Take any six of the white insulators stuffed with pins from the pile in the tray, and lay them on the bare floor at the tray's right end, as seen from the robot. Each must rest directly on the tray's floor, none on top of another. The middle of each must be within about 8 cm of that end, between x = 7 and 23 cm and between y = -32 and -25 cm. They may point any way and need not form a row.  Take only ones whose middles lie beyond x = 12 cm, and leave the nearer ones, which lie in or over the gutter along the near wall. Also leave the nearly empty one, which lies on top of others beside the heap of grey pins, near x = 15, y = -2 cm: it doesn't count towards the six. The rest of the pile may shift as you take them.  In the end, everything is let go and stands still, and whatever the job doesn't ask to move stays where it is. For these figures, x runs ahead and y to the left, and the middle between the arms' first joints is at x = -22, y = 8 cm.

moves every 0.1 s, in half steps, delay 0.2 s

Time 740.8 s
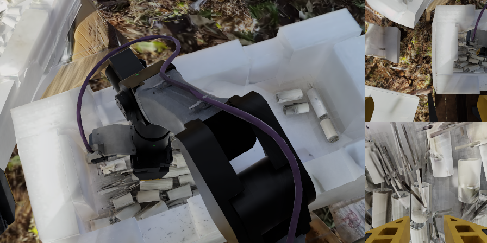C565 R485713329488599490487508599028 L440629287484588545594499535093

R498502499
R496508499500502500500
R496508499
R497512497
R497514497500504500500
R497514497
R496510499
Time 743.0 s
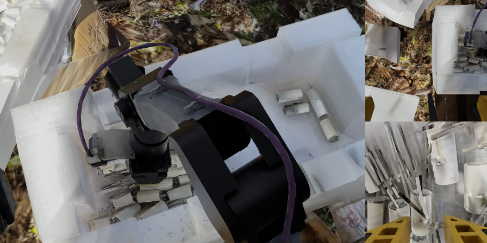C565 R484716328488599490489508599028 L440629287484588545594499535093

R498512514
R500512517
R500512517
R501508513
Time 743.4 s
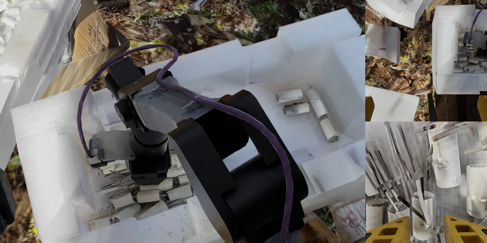C565 R484717328487599490489509599028 L440629287484588545594499535093

R504502510
R505500509
R505500509
R506500507
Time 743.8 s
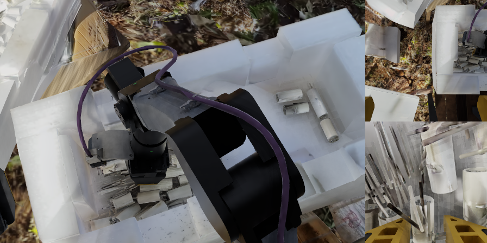C565 R484719329487599490489508599028 L440629287484588545594499535093

R505498504
R505498504
R505498504
R503498503
R503498503
R503498503
R504498501
R504498501
R504498501
R504498501
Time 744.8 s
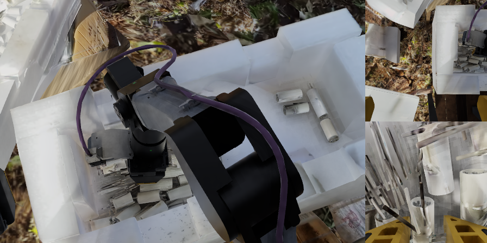C565 R483719330487599491489508599028 L440629287484588545594499535093

hold
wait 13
R499500497500500500494
R500500496500500500494
R499500497500500500488
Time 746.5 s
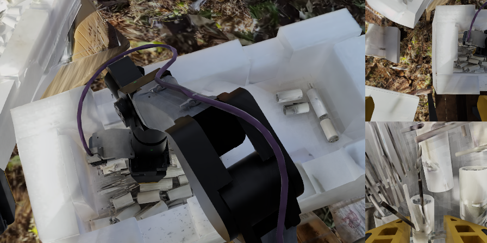C565 R484719330488599491489508599026 L440629287484588545594499535093

R499500497500500500488
R497492501502500501489
R495484502504500501494
R495478502504500501494
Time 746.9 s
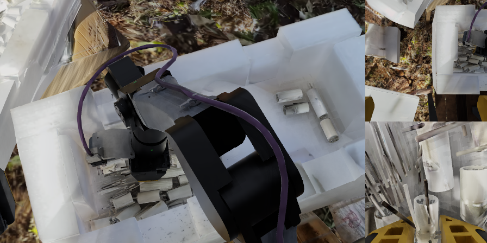C565 R484719330488599491489508599020 L440629287484588545594499535093

R497470503504500501494
R497460503504500501504
R494450504
R497434507507500503500
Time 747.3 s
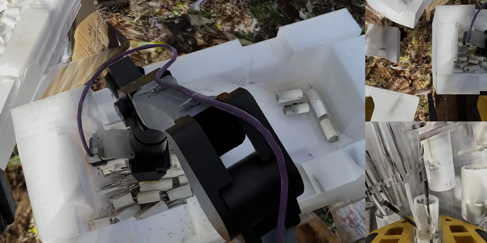C565 R484719329488599490489509599020 L440629287484588545594499535093

R503418510509500506500
R523400513509498506500
R543390517510498506500
R563406519509496504500
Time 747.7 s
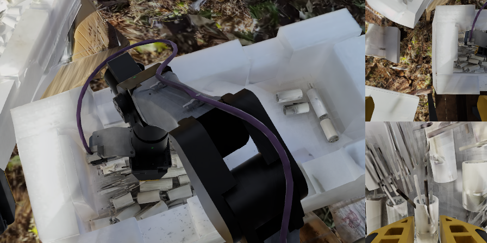C565 R485714329489599489489510599020 L440629287484588545594499535093

R576424516509494504500
R580446511506492500500
R585466504504492500500
R587476503504492500500
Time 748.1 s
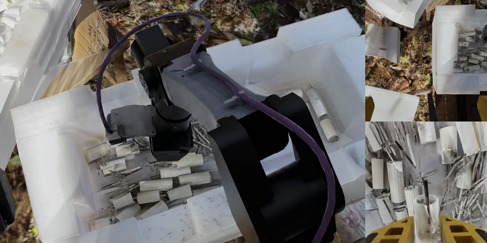C565 R493703333487599493490506599020 L440629287484588545594499535093

R590482502504490500500
R560480501506490500500
R558478502506490500500
R561478503506490502500
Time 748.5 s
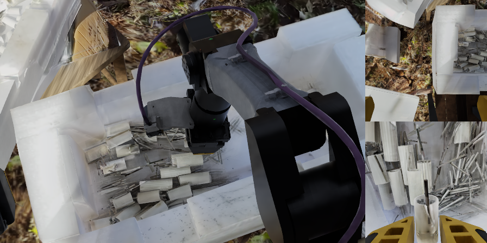C565 R509702336487599493489505599020 L440629287484588545594499535093

R576480505506490502500
R562480501506494502500
R560480501506492502500
R560480501506490500500
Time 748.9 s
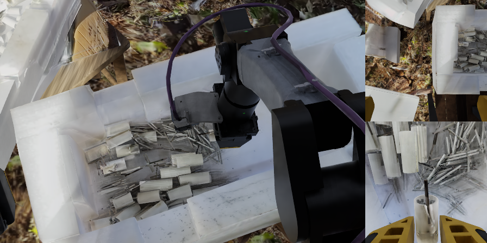C565 R520702339487599494488504599020 L440629287484588545594499535093

R572478503506490500500
R558478502506492500500
R559478504506492500500
R559478509506490500500
